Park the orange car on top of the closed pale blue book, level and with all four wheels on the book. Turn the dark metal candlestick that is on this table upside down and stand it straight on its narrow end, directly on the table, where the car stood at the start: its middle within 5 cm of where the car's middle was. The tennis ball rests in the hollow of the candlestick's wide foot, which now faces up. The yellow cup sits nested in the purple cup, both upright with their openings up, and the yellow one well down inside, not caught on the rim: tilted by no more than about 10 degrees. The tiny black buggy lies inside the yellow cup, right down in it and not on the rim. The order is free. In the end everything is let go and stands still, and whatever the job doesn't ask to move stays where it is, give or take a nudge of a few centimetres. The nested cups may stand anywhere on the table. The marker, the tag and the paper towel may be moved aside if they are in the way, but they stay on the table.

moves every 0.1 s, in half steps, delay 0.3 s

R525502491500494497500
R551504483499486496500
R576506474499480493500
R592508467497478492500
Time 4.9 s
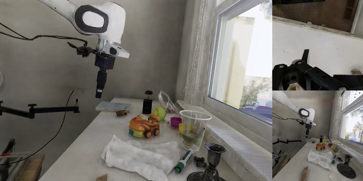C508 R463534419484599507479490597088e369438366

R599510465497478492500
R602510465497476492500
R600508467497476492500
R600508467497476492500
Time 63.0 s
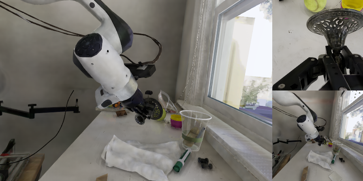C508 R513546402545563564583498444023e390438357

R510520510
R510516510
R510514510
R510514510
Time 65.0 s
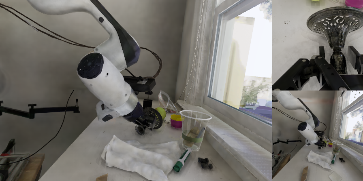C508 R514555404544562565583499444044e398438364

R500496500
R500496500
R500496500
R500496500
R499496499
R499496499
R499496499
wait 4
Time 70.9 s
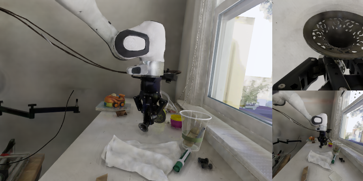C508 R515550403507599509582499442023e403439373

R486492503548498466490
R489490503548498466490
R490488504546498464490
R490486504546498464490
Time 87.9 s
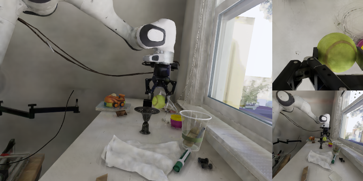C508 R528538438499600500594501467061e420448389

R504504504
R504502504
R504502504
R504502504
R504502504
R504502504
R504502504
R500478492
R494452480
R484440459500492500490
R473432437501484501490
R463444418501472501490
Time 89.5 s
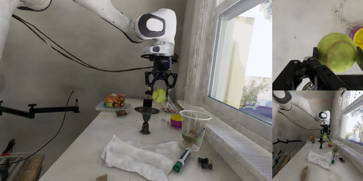C508 R526529428500600499597500478061e415445384

R441502408503452500490
R446508410504452499490
R448512410506452497490
R457534430504462496490
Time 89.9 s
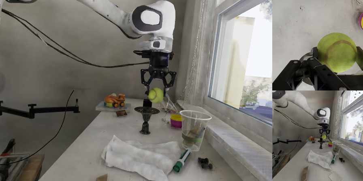C508 R520529416498600498600502497061e409441379

R464552448504472496490
R473544470503482497490
R482528485503490497490
R491510492503494497490
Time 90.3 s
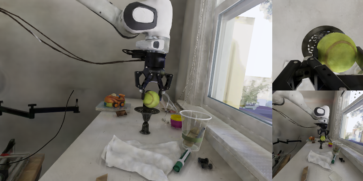C508 R514532403498600498598502519061e403439374

R496496493501496496490
R497494494
R497494494
R494494494503498497527
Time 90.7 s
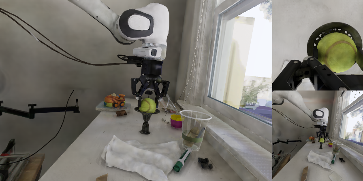C508 R513537402498600498597503523061e402439373

R494496494503500497527
R496498496501500499527
R499500499500500500526
R500502500500500500517
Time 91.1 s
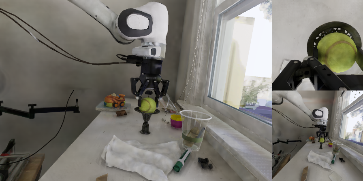C508 R513536402499600499597501524061e401439372

R501504501500500500507
R501504501
hold
hold
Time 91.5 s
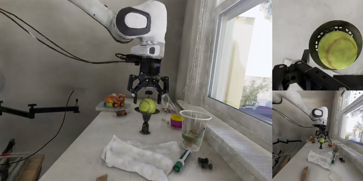C508 R512536401500600500597500524088e399438371

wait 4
R503488500
R503476500
R503454500
R501432501
R497416500
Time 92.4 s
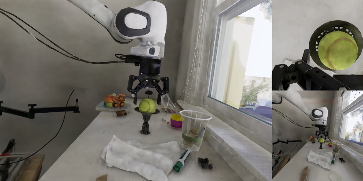C508 R512536401500600500597500524087e399438371

R494408500
R493430499
R492456500
R492480500
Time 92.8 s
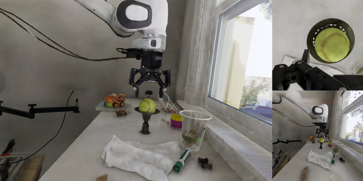C508 R513528401501600500597499524087e398438371

R493492501497500506500
R493496501497500506500
R497494503
R500496503
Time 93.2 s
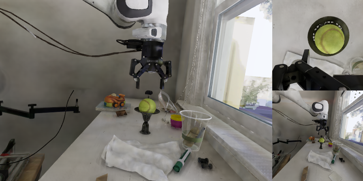C508 R513522401501600501597498524087e396438370

R504498501
R504502501
R504502499
hold
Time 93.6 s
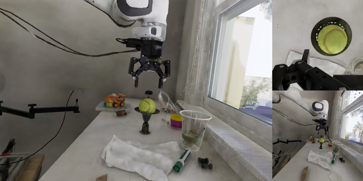C508 R512521401500600500597500524087e397438370

hold
hold
hold
hold
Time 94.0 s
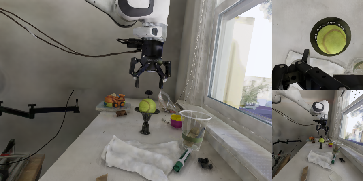C508 R512521401499600500597501524087e397438370

R514490477501498499500
R529480456503496497500
R543484439506480491490
R552492430511466486490
R552504433515458482483
R551512443518454479491
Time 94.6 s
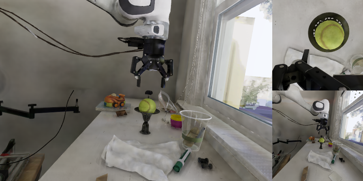C508 R515519397501600500597499526086e398438370

R545520454522452477484
R541524459522450477491
R539524460522450477484
R539522457522450474491
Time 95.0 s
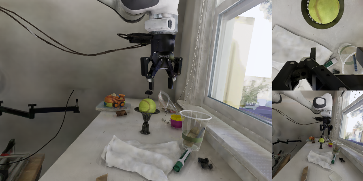C508 R522518386508600504590491543067e398438368

R542520457522450474484
R542520454521452473492
R542520454521452473484
R546520453518452473492
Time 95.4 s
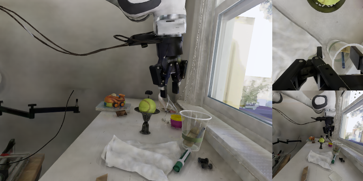C508 R528521379514598517575478562049e400438367

R551518452518452473482
R555514450518452473487
R555514450518452473482
R553516449517452474490
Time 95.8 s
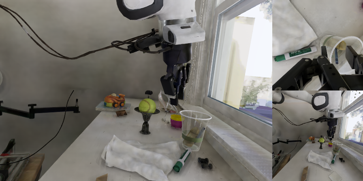C508 R533524370520593532552463577033e404440366

R555522447517452474483
R556530449517452474491
R556548454515458476486
R555564459514462477494
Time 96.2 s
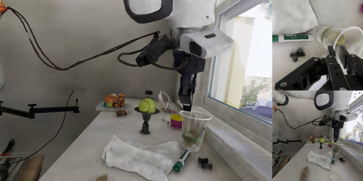C508 R538526363520587545528451582014e414443366

R547574476508474483494
R538572490507484487500
R530560501504490490500
R523532506503494491500
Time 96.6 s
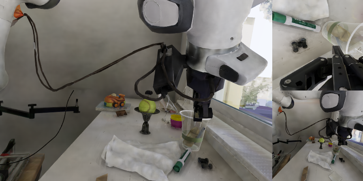C508 R543535356518582555507443582000e425448366

R518522504503498491500
R517514500503500491500
R516516498503502491500
R517518497503502491500
